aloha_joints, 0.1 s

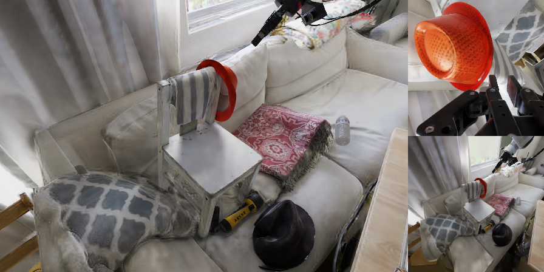R joints -52 19 28 -115 47 125 -80, 612 -128 554, 37 62 -69, -48 76 43, 20. Camera 263 537 842, 49 -54 -68, -78 -63 -6
[-0.910, 0.326, 0.488, -2.000, 0.826, 2.183, -1.391, 0.22]

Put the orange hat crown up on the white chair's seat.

[-0.917, 0.348, 0.493, -1.982, 0.830, 2.181, -1.393, 0.21]
